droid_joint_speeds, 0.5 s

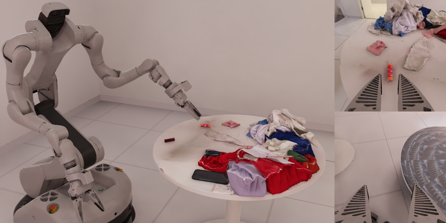R joints -68 0 0 -102 -1 -54 -1, 431 -240 -203, 50 -2 -86, 0 -100 3, 119. L joints 60 23 -30 -120 -49 73 26, 514 527 64, 65 27 -71, 38 -92 0, 45. Base. Camera 1565 -1232 836, -55 76 -34, 81 58 0

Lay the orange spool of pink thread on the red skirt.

[0.00, 0.00, 0.00, 0.00, 0.00, 0.00, 0.00, 0.01, -0.10, 0.17, 0.24, 0.45, 0.07, -0.37, -0.14, 0.66, 0.000, 0.000, 0.000]
